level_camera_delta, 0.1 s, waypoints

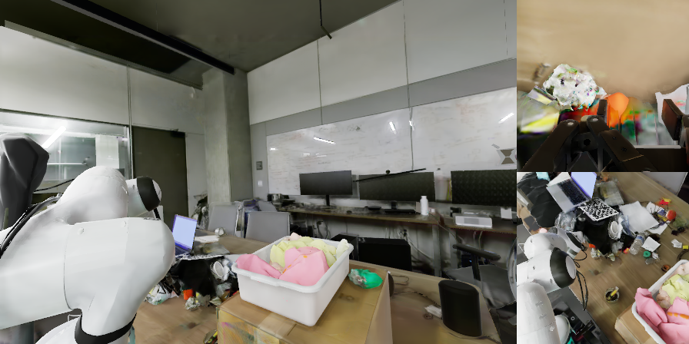R -438 546 1042, 24 87 43, -88 1 48, 54. Camera 616, 0 -1 100, 100 6 0

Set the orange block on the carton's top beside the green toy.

R499505501500501500499
